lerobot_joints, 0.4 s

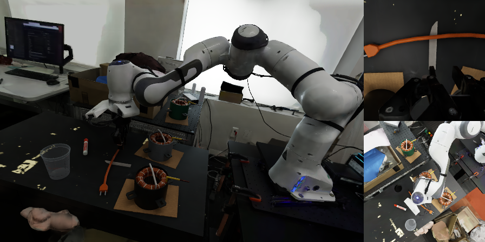R joints -45 69 58 -88 -65 117 -156, 681 -24 107, -2 -2 -100, 9 -100 2, 34. Camera 406 577 572, 6 -90 -44, -98 -14 16
{"j1.pos": -45.4, "j2.pos": 68.9, "j3.pos": 58.0, "j4.pos": -88.0, "j5.pos": -65.4, "j6.pos": 116.9, "j7.pos": -156.5, "grip.pos": 39}

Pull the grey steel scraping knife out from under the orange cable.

{"j1.pos": -43.1, "j2.pos": 76.8, "j3.pos": 56.0, "j4.pos": -83.3, "j5.pos": -70.7, "j6.pos": 120.2, "j7.pos": -156.1, "grip.pos": 38}
